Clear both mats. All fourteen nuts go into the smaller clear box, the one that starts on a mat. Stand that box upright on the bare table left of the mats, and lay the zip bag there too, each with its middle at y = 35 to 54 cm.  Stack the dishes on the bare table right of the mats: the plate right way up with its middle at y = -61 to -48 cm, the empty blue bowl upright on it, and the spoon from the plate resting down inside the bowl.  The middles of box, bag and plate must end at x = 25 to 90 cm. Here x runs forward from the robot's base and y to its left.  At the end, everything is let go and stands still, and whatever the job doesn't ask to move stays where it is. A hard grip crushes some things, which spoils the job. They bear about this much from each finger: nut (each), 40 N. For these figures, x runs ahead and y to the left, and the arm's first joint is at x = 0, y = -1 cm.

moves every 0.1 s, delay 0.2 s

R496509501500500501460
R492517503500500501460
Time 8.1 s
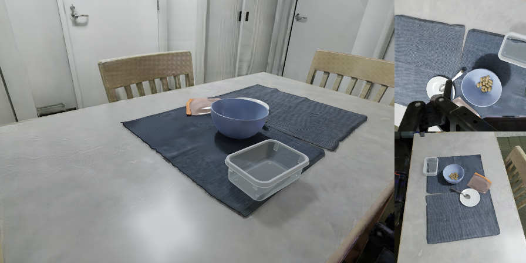C528 R553484373526596511442524422088e630403292

R482535506500499502460
R474551508500499503460
R467563509500500504465
R465570509501500504475
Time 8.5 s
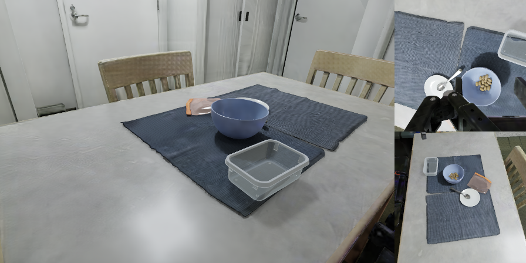C528 R550490375524596511443523421058e627403294

R464571510501500504484
R464570511501500504494
R464569512502500504500
R463568513502500504500
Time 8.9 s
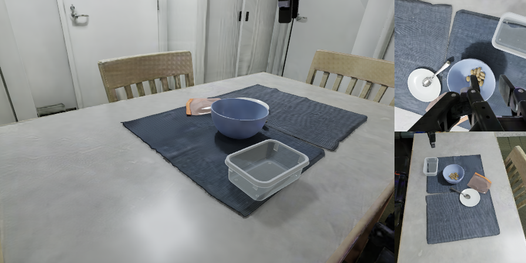C528 R540511377519597511443520420032e619404303

R463569513502500504500
R463569513502500504500
R462568513502500504500
R461566514501500504500
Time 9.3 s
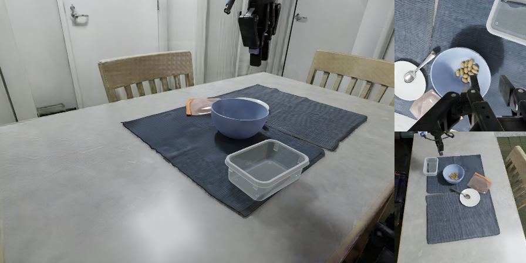C528 R531532380515598512443518420032e608407314

R465554514501500503500
R470543513
R479525512
R485511510
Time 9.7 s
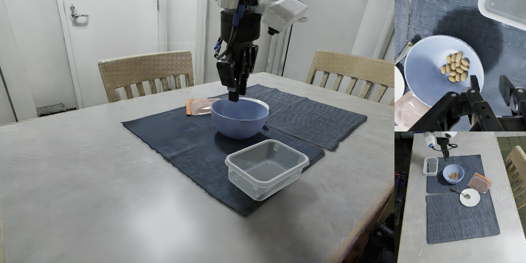C528 R523550381511599512443516419032e599413324

R490502509
R493498508503500501500
R495497507503500501500
R497499505
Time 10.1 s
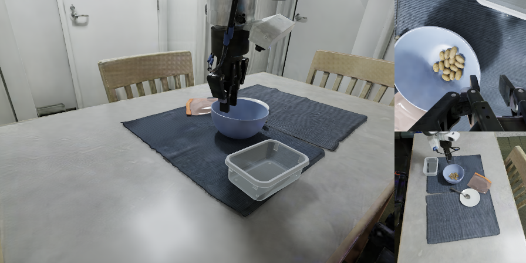C528 R520553383511599512443516419032e595416327

R498500503
R499501502
hold
hold
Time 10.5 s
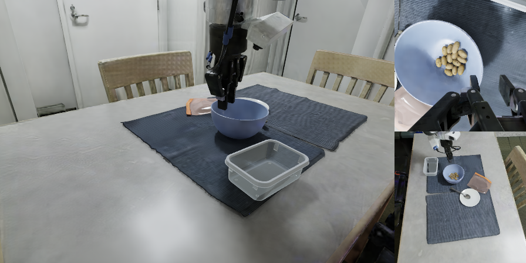C528 R519552384511598514443517420032e595416327

hold
hold
hold
hold
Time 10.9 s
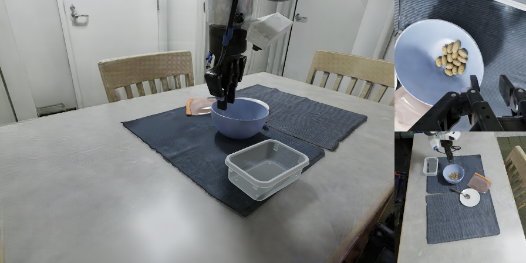C528 R519553384510598514443517420032e594416328

hold
R501508501
R502517503
R503529505
R503537506
R503536505
R501532504
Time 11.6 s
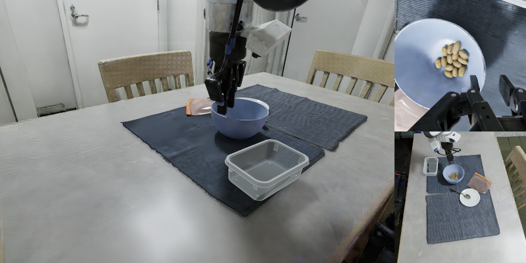C528 R520558385510598514443517420032e592418330

R499519503
R498509502
R498501501
R498498501
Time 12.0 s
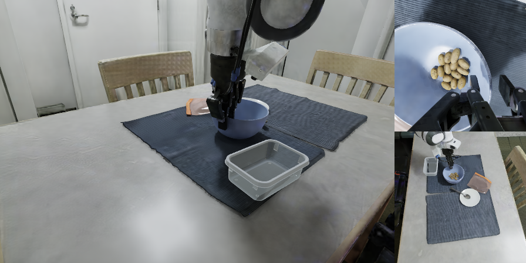C528 R521567386511599513443517420032e589422333

R499497501
R500498500
hold
hold
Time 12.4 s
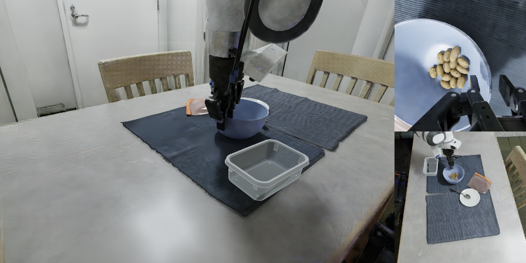C528 R520566387510599514443517420032e589422334

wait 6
R501499500500501499468
R501499500500501499468
R501499500500500499470
R501499500500500499480
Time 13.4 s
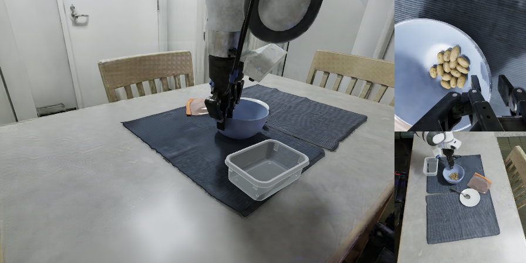C528 R520566387510599514443517420020e589422334

R501499500500500499489
R501499499500500499495
R502500499500500499495
hold
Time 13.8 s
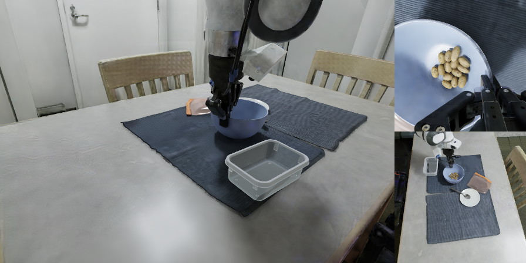C528 R520566387511598514443518420005e589422333

hold
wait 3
R501489499
R500478499
R498459487496502504496
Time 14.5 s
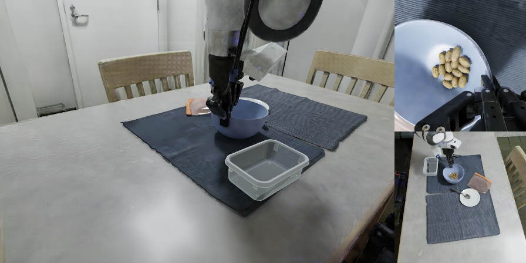C528 R520566387511598514443518420005e589421333

R494442475493503508496
R492438454487504514496
R495440440484505518496
R499449430481506520496
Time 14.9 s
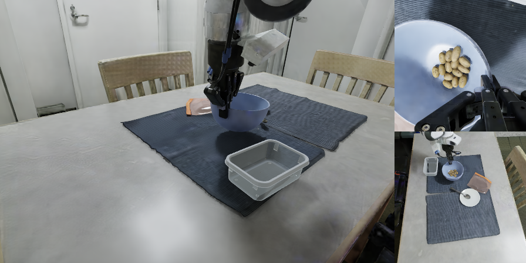C528 R516553379504600506437508423005e595416327

R501457427481506521496
R500464427481507522496
R499468429481508523496
R498474431481508523496
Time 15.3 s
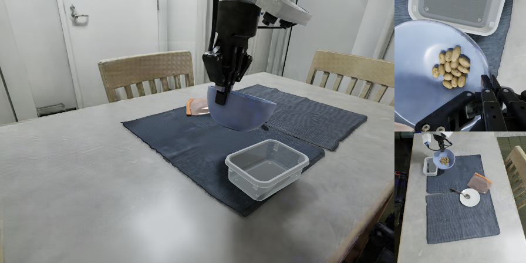C528 R513541358487598486432481429005e604409317

R498479434481508522496
R500485446485507518496
R501490457488506515496
R502493478494504510496
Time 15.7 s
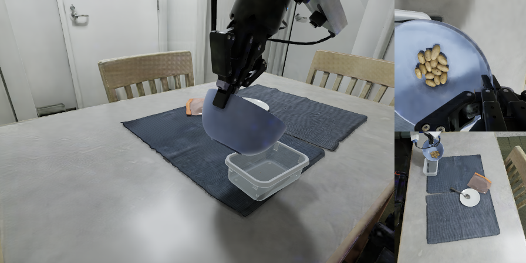C528 R510535335465587466434451443005e610405307

R504496493498502506496
R504497503501501504496
R503497507502501503496
R503498508502501503496
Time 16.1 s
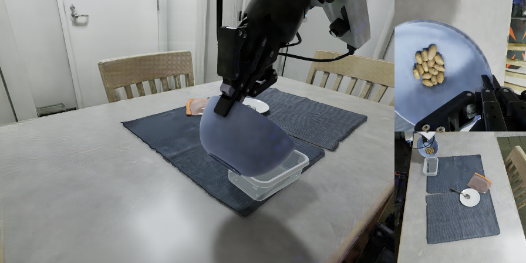C528 R509534327459582461436443449005e612405303

R503498508502501503496
R503499508502501502496
R503499508
R502500506
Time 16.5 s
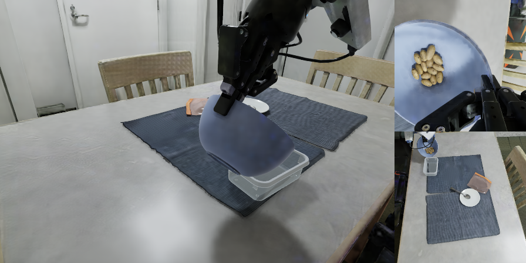C528 R509534328457582461437442448005e613404303

R501500503
hold
hold
hold
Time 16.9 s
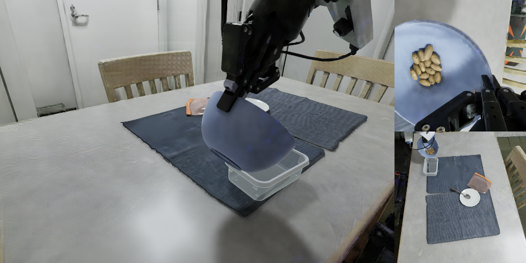C528 R510533329456582462437442448005e613404302

hold
R499501501
R499501502
hold
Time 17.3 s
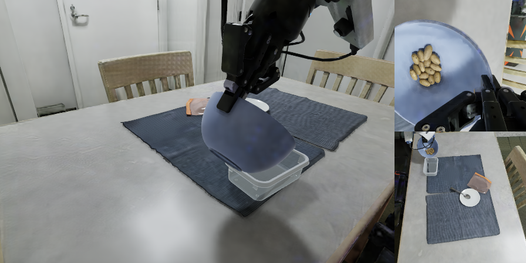C528 R510533329457582462437443448005e613404302

hold
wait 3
R504499503495501505496
R508497507491501510496
R516495513485500517496
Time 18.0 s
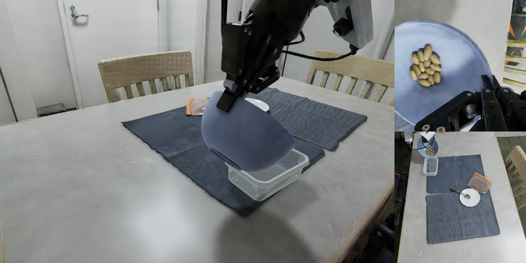C528 R510533330455581462437441449005e614404303

R521492517481498522496
R524491521479498526496
R525491523478498527496
R524494523477498528496
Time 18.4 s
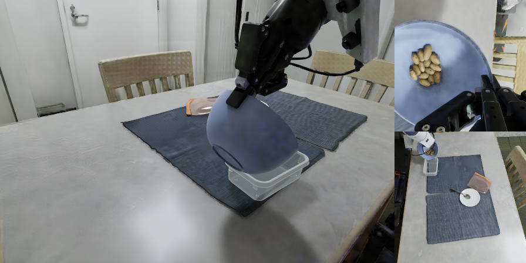C528 R516532333442566452448425459005e614405307

R524497523477499528496
R521499522478499527496
R518500524480499525496
R514501522483498522496
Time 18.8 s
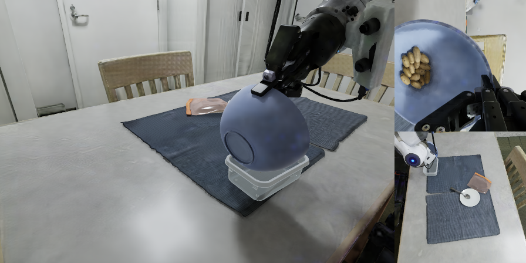C528 R526530340427535441472406479005e613408322

R513502519485497519496
R513502516487496516496
R514502514488496515496
R516500514488496515496
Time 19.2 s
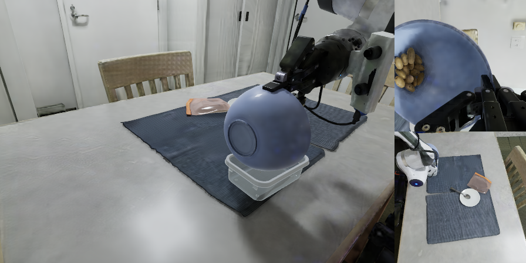C528 R529531345422516439487401491005e612414336

R517500514488496515496
R519500514488496516496
R520501514488496516496
R520502514488496515496
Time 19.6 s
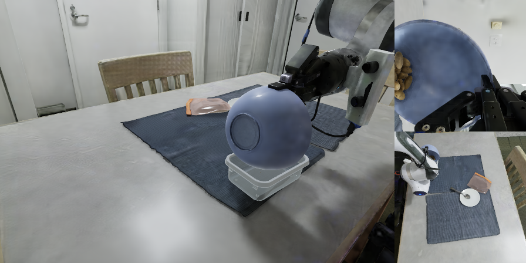C528 R533531349421500438499400501005e612422348

R520503514488496515496
R516502510491496512496
R512502506494496508496
R509500502496496505496
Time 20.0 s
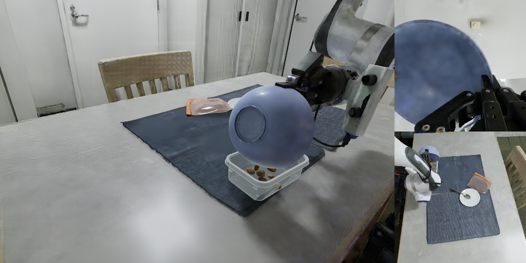C528 R536531353422485439511401510005e613430357

R508498500498496504496
R508496499499496504496
R508496498499496503496
R507498499499497502496
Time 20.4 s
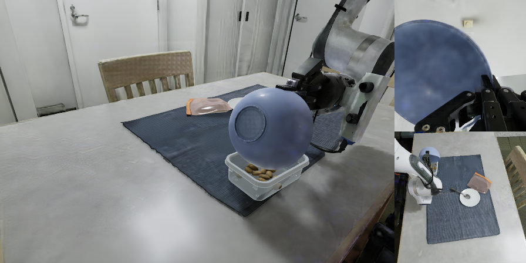C528 R537531353423481439514402513005e613433360

R505500499
R503501499
hold
R499501498
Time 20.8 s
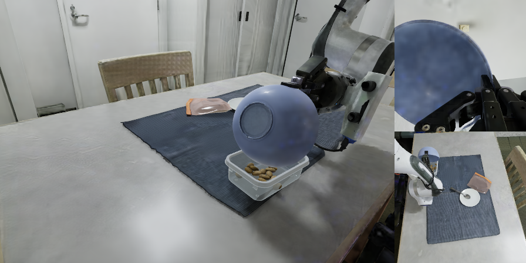C528 R539531354425479438515402514005e613434361

R498500499
R498500499
hold
hold
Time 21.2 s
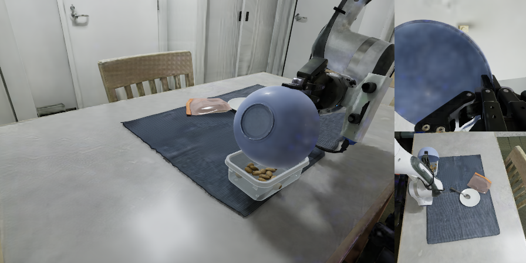C528 R539531353425479437516402514005e613435361

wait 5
R493492495505500495496
R486486489509500489496
R482478487515500480496
R479472486520501471496
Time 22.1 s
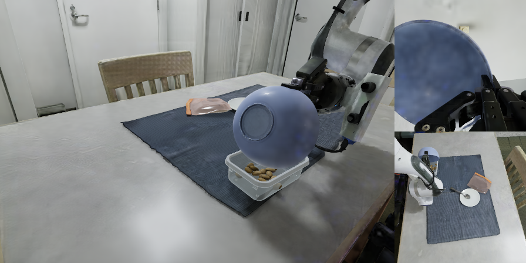C528 R538531353425481436515402512005e612431357

R494475502521501465496
R509480517520503461496
R526494533519505460496
R537507543517506460496
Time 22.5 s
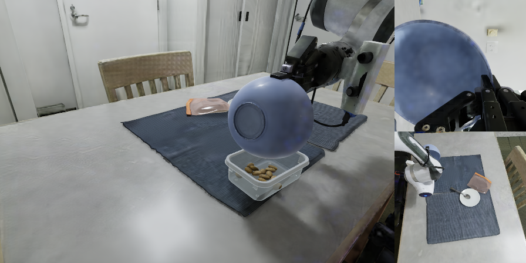C528 R533526353426513433488401494005e613418342

R541518547516508460496
R540524548515508461496
R537527550515509462496
R534526552516509462496
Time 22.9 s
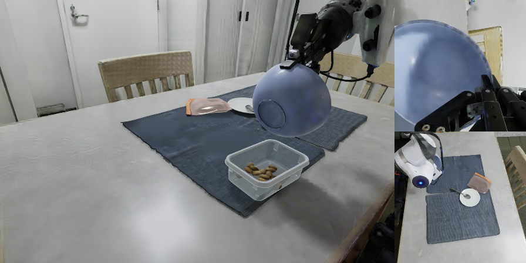C528 R544528366436550442452415479005e617409327

R532525555517510463496
R532523556518511464496
R532523557519512465496
R532522557520512466496
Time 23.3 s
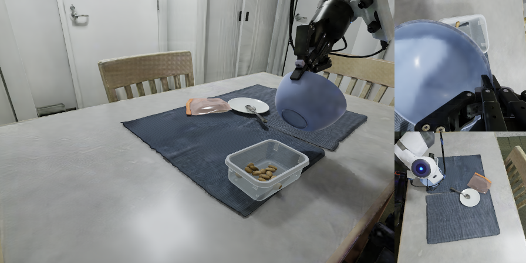C528 R555536381457579455424442471005e617407323

R532523558521513467496
R531525558522513469496
R530530559523513470496
R529535560523513471496
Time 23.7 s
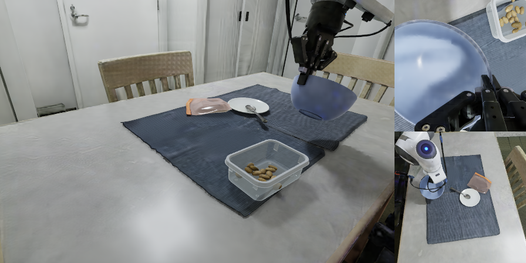C528 R568543398489597478406483471005e615408324

R523543553521512476496
R517549547519510480496
R508550533513507488496
R500548522508505494496
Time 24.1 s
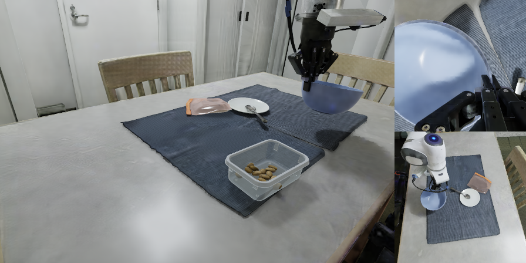C528 R577552410512599496403511479005e611411330

R495538515504503499496
R494529512503502500496
R494517510503502501496
R494509509503502501496
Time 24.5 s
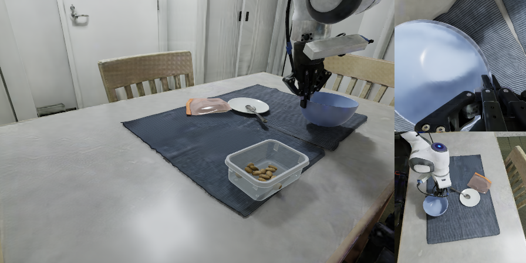C528 R579564413518598499403518482005e606416337

R494504508503501501496
R494503507503501501496
R495503506503501501496
R495504506503501501496
